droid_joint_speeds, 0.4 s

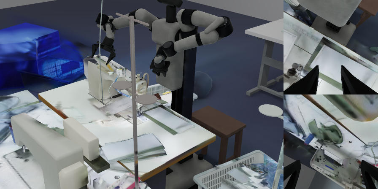R joints -33 60 -11 -141 -33 -82 -92, 395 -136 329, 56 2 -82, -53 78 -34, 89. L joints -76 88 -92 -146 -3 -16 -73, 131 98 246, -40 -22 -89, -50 86 1, 33. Camera 1355 1468 1085, -55 -70 -47, -79 62 0

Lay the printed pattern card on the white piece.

[0.00, 0.00, 0.00, 0.00, 0.00, 0.00, 0.00, 0.01, -0.07, 0.07, -0.10, -0.11, 0.06, 0.29, 0.15, 0.63]
